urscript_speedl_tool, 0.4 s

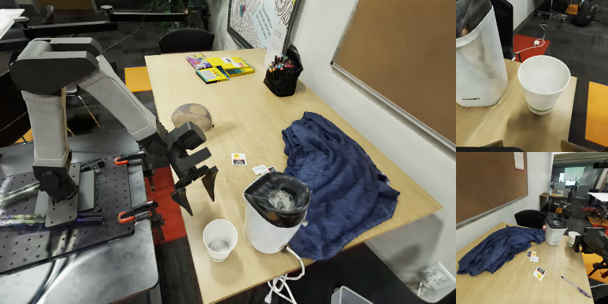R -35 574 338, 57 49 -66, -76 0 -65, 74. Camera 662, 5 72 70, 100 -7 0

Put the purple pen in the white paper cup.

speedl(in_tool([-0.067, -0.042, -0.053, 0.21, -0.42, -0.38]), a=5)
rq_move(0)
